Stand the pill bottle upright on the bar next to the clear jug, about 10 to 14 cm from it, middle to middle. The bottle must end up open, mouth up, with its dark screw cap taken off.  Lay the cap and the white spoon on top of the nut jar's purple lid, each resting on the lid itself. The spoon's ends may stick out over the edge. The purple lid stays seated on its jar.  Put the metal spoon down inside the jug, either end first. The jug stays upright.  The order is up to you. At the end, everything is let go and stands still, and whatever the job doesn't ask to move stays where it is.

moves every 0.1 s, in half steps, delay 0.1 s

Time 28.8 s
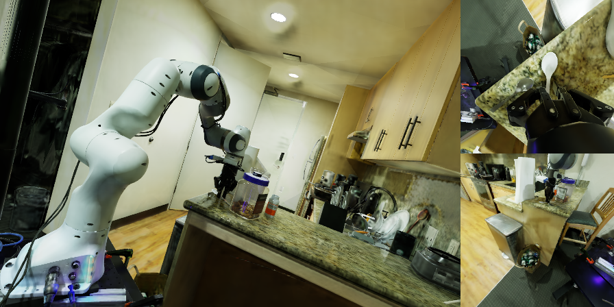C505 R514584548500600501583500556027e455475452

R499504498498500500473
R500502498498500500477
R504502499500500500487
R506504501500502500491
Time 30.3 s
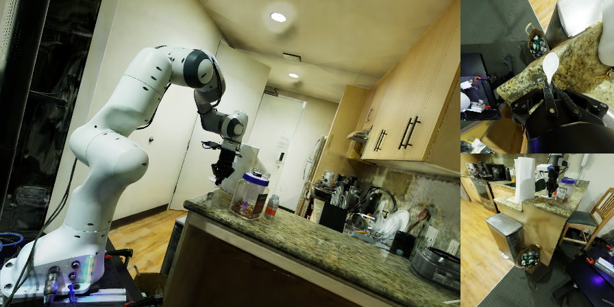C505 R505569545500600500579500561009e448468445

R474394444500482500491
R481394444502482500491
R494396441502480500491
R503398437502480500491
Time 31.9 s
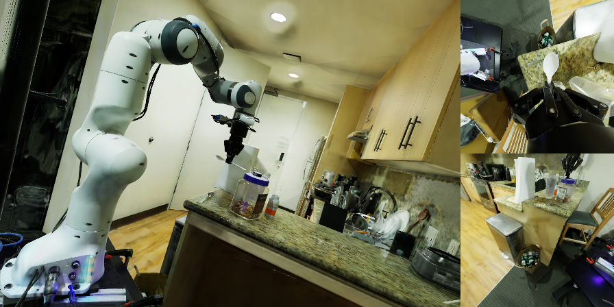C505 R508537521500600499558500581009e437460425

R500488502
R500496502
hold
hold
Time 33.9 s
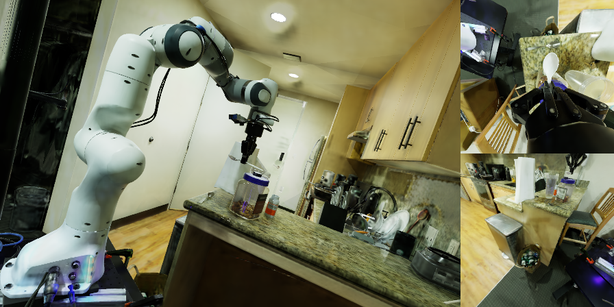C505 R525532514500600500540499592009e442461427

R596506476500470500491
R572508485500480500491
R563514489500482500491
R556514491500482500491
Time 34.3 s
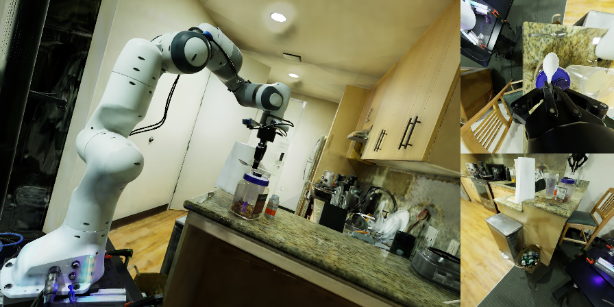C505 R536533510500600500528500596009e447463430

R553516492500482500491
R545512492500488498491
R536514496500492498491
R527516500500494498491
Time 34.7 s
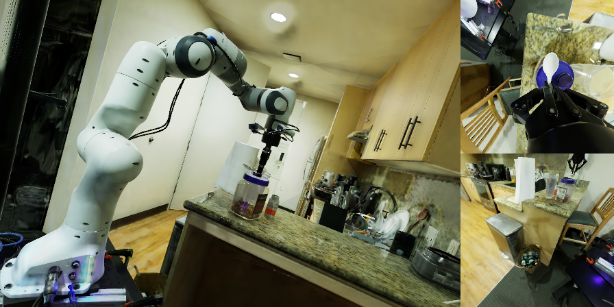C505 R542536508499600500520501598009e451464432

R524516502501494496491
R524518502
R524514502
R522516501
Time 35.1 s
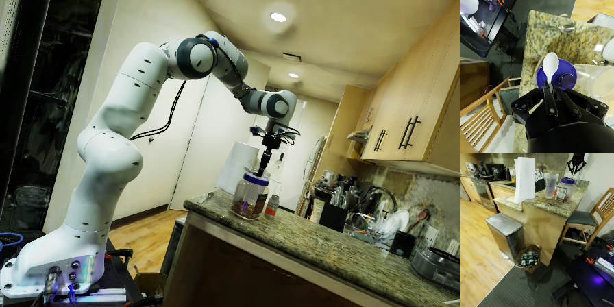C505 R543538508498600499517502599009e452465433

R520516501
R518516500
R517512498503500497517
R515508497503500497517
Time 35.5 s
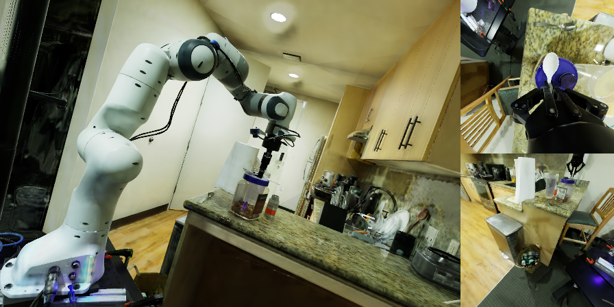C505 R544540509498600499517502599009e453465434

R515504497503500495516
R513504497503500495507
R513504497
R509504496
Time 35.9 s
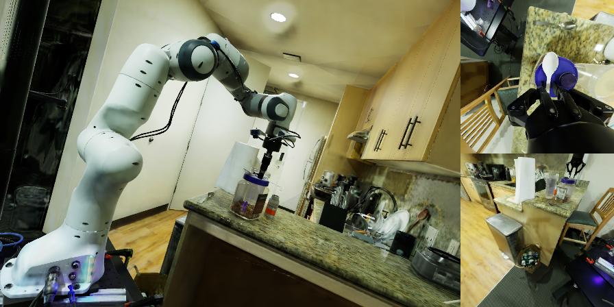C505 R545541509499600499517501599026e453466434

R505504495
R501504496
R497504495
R495504495
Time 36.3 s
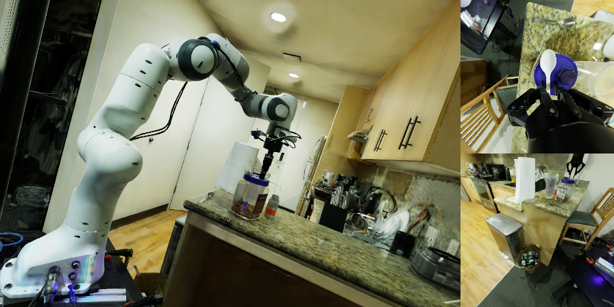C505 R546541509500600501517499599026e453465434

R495502495
R497502495
R499504498
hold
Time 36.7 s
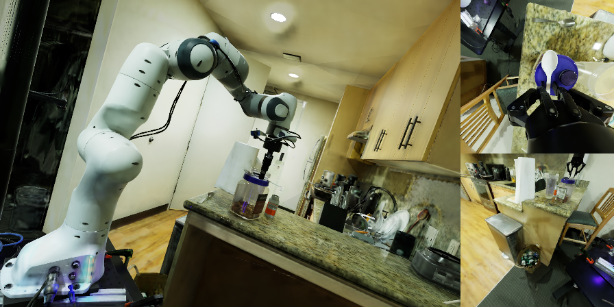C505 R546541509500600501517499599026e453465433

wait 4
R500488498
R500474498
R488456507495488503500
R475440517491476504500
R457432533489464503500
R445430548487456503500
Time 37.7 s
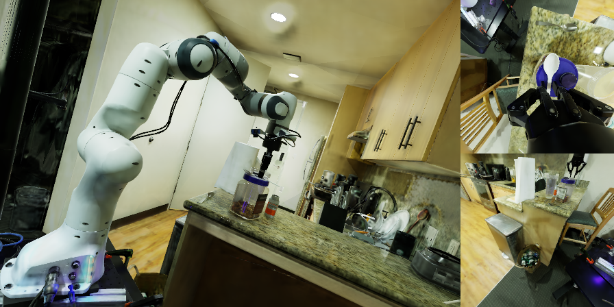C505 R543539509498600499510501599026e452465433

R438442559485450504500
R437452563484448506500
R441470564484448506509
R445482565484450508509
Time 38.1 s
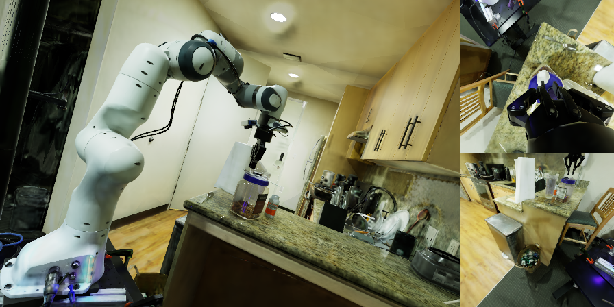C505 R532533516497600492485507599027e451466436

R449498564485450509511
R451508564485450509500
R457522559485450511508
R460530556485448511500
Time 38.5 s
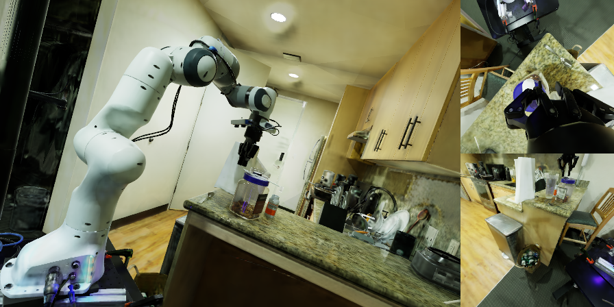C505 R522537524495599484460512591040e452468442

R465538551486450513508
R468542548486450513505
R469546544488450516508
R471548542488450516505
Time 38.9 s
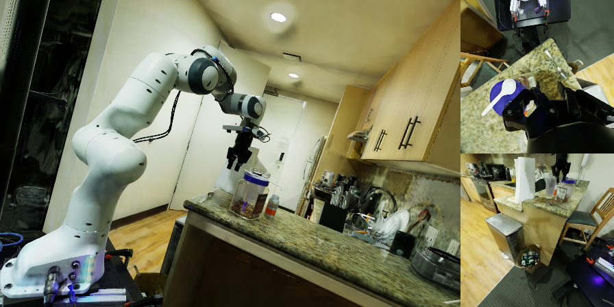C505 R515545529493597477439514578050e454471447

R472550540490450516500
R472550540490452516500
R470550538489452518500
R470550538489452518500
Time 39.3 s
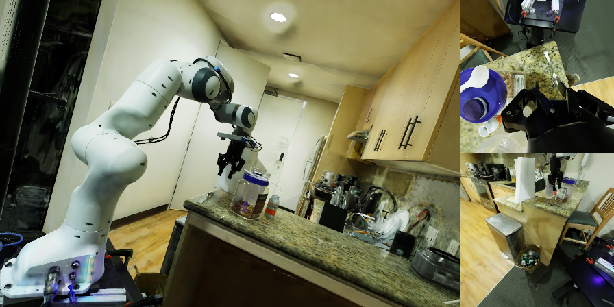C505 R508558533491595469418511557054e456476453

R482528533493466513500
R486524532493470511500
R489516528495472511500
R489514526495474511500
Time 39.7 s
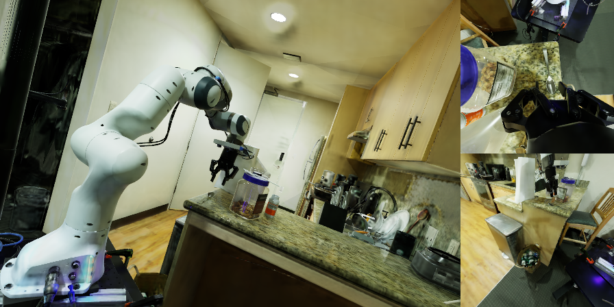C505 R503567536489592463408505540054e457480458

R492506525496480507500
R499504522497486505500
R504502519497490503500
R506500518498492501500
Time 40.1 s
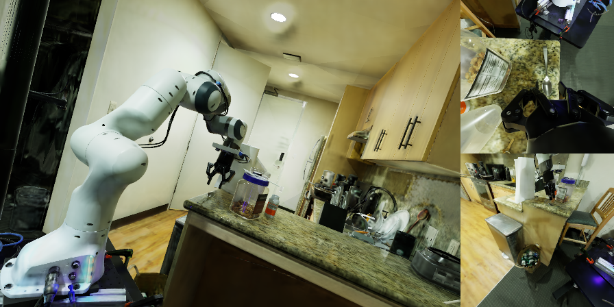C505 R501572537489591461405501530054e458482461

R506498518
R505498520500496500500
R505498520500496500500
R507500520
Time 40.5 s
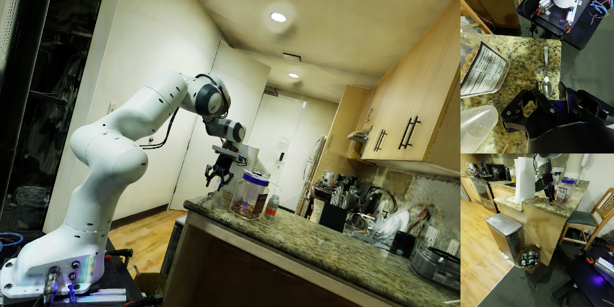C505 R500575537488590459404500528054e459484462

R507496520500496498500
R509492523
R509486523
R511484523
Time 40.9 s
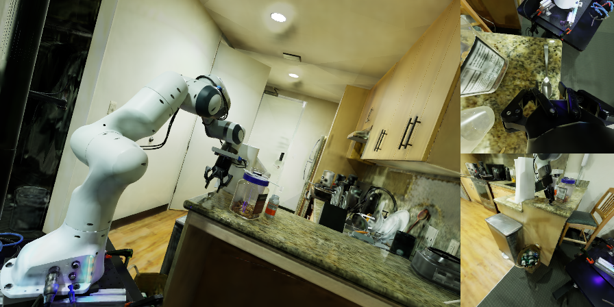C505 R500577537488590458403499526054e459485462

R511482523
R511482523
R509484521
R507488514
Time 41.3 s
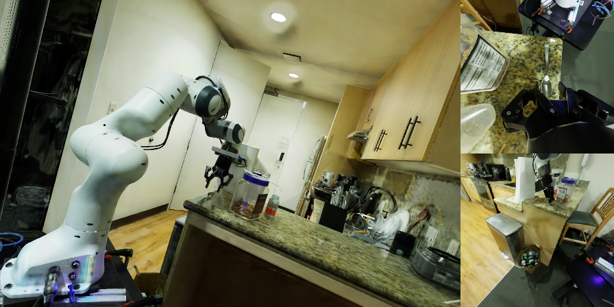C505 R501576538489590459403500525054e459485463

R504492507
R502496500
hold
hold
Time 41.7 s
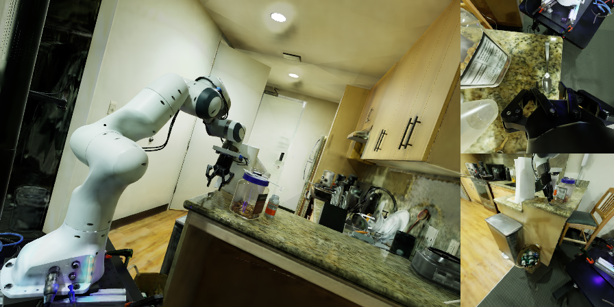C505 R502575540490591459403500525054e459486464

hold
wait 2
R497514497
R495532497
R495546497
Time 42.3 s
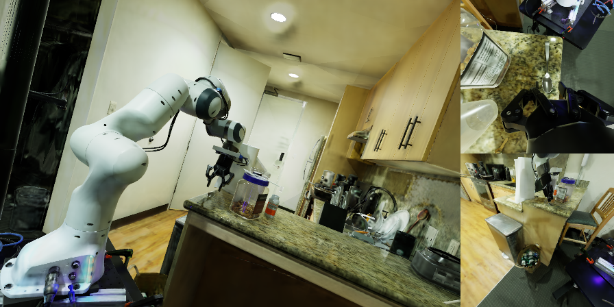C505 R501575540489590459403500525054e460486464

R497556497
R498554500
R498546500
R500530500
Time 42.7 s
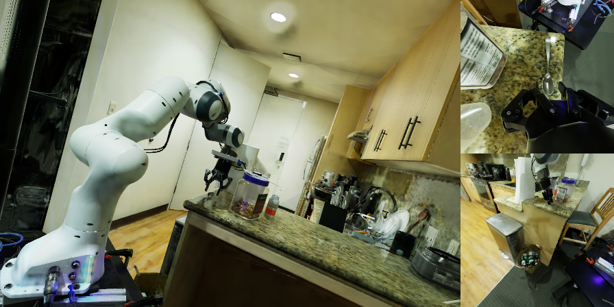C505 R501581539488590457403499525054e461488465

R500516500
R500508500505502497488
R500504500505502497488
R500504500505502497460
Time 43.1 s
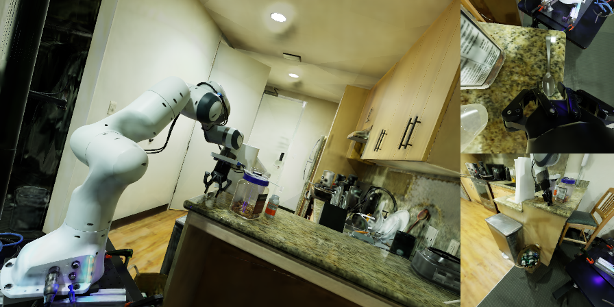C505 R501583539488589457403499525046e461489466

R500502500505502497460
R500504500505502497460
R500504500505502497468
R502486500505502495468
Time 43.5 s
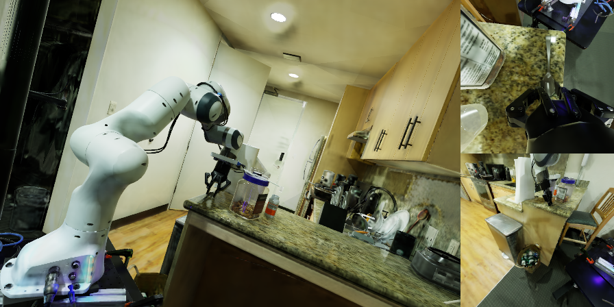C505 R501583539488589457403499525032e461489466

R501470502505504495468
R512444503508510483490
R522424503513516472490
R533412502515520465490
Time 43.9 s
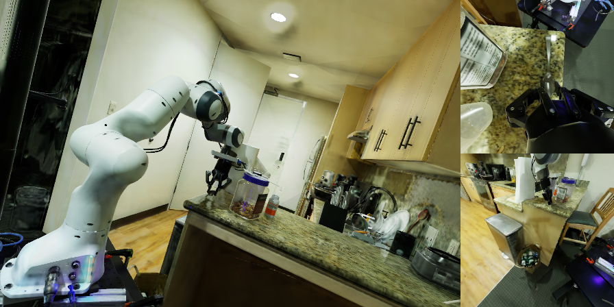C505 R501581540489590458403501526032e460488465

R537410499516524461490
R540414495516524459490
R541420492518526459490
R541422492518526459490
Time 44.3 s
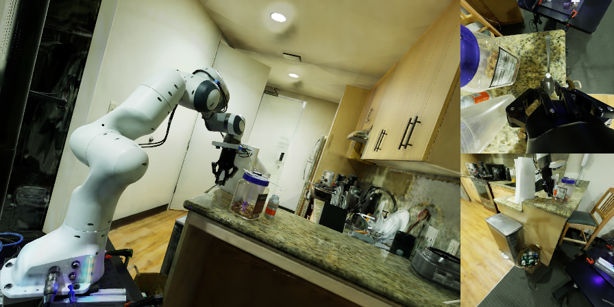C505 R508566543503594466409517538032e456481460

R539424491520526462490
R537422491522526462490
R535420490522524462490
R533420490524524463490
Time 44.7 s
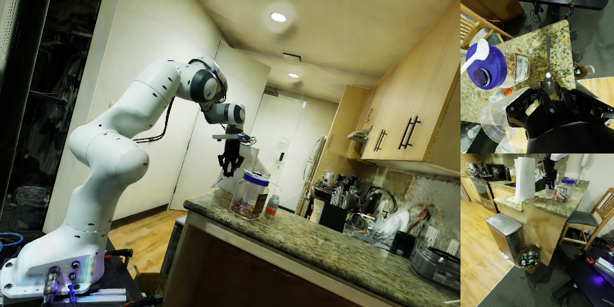C505 R515553544518595474419530551032e452475455

R531418489526524463490
R528418488527524463490
R526418488527524463490
R524418487529524466490
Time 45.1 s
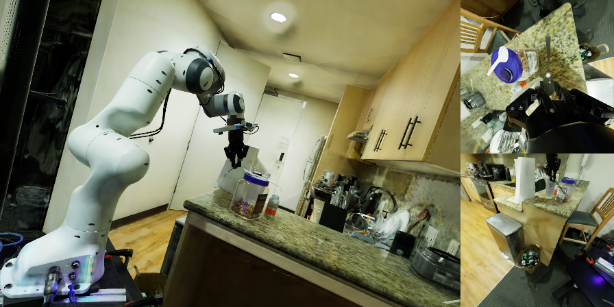C505 R521540545533593482433537565032e448470449

R524420487529524466490
R524420487531522466490
R522420487531522466490
R521420489532522469490
